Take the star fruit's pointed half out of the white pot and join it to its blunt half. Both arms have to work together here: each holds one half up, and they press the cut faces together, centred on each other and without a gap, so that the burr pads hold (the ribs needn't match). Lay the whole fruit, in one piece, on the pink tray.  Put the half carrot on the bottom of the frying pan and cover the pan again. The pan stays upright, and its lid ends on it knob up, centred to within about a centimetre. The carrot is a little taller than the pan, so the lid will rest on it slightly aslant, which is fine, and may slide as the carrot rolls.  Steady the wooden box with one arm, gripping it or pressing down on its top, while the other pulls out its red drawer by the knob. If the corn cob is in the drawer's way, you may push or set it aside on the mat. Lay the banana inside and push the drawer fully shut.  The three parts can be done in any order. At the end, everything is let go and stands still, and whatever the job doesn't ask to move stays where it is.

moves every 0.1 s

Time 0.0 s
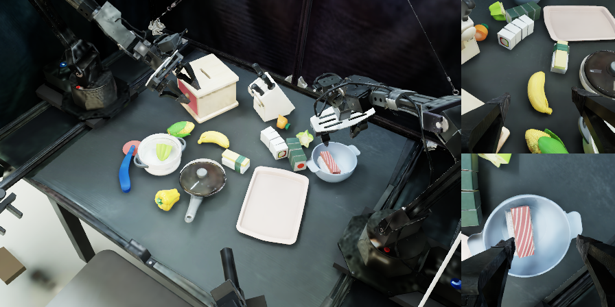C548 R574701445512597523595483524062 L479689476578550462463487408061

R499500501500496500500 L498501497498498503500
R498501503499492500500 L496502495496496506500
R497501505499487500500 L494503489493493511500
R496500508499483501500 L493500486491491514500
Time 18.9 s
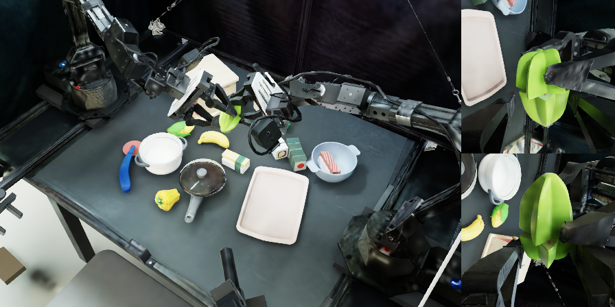C548 R503661429421551533448415508042 L502660421584553489550416480051

hold
hold
R500500502 L502499499
R500499502 L502499499
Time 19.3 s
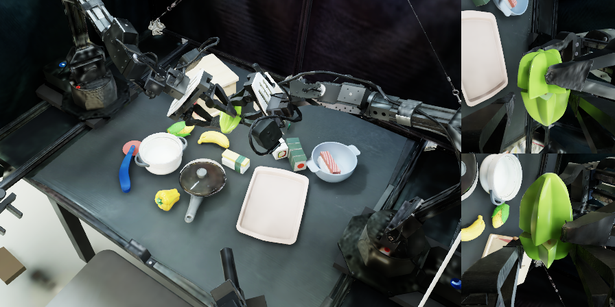C548 R503661429421552532448415508042 L502661421584554490551416480051

L502500499
hold
L492494501
L481488502
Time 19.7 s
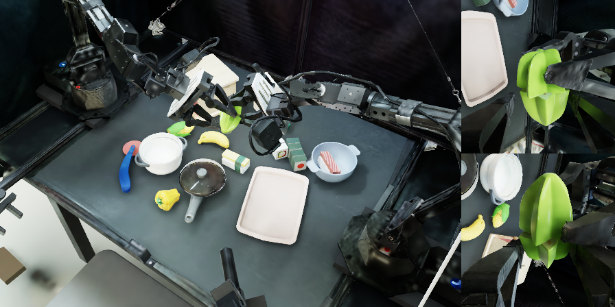C548 R503662429421552532448415508042 L502660422584554491551416480051

L469483506502503500500
L459483508504507501500
L463489506504508501500
R504504501499501497490 L470503507508513502500
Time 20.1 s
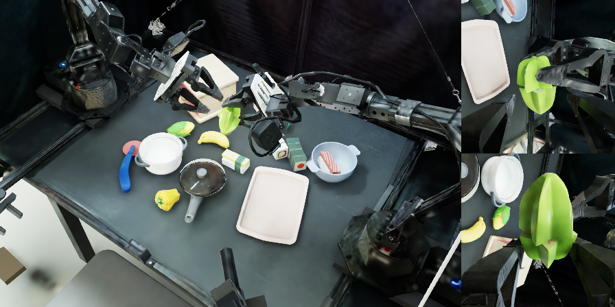C548 R503662428421553531447416507042 L494654427584553490550417475051

R509509501499501494490 L474515507513518504500
R515519501498501488490 L477520508515521505500
R520526499497501483490 L480522512515520505500
R524531499496500480490 L481524514515520505500
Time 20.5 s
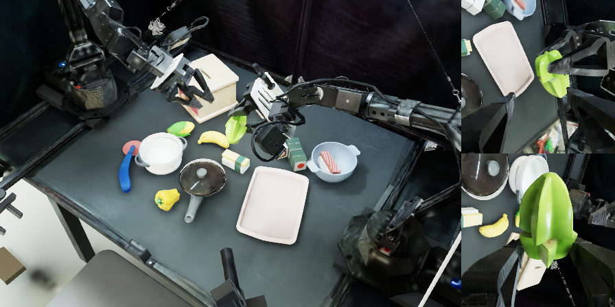C548 R508670427430566529434425511042 L490658433579559483545426451051

R524531499497499479490 L481524513515520505500
R524532499496500479490 L480524512515520505468
R524532499496501479490 L481525512514520505468
R524532498496500479490 L481525512514520505481
